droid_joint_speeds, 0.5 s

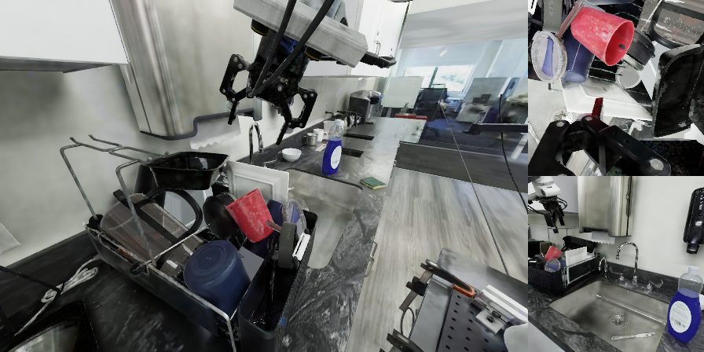R joints -1 -17 25 -130 13 137 63, 508 253 352, 34 20 -92, 66 64 39, 84. Camera 242 457 438, 68 -57 -46, -65 -76 -2

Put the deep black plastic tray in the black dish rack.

[0.05, 0.01, -0.04, 0.00, -0.02, 0.00, 0.02, 0.00]
